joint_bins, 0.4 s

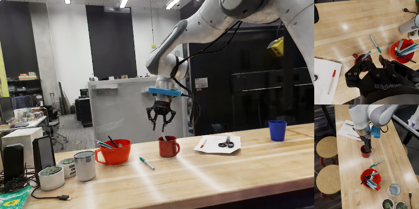R joints -6 25 -2 -97 21 116 27, 644 -20 136, -7 34 -94, 73 66 19, 32. Camera -28 544 354, 76 -64 -12, -65 -76 -7

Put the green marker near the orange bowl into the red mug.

163 109 126 65 66 228 140 99
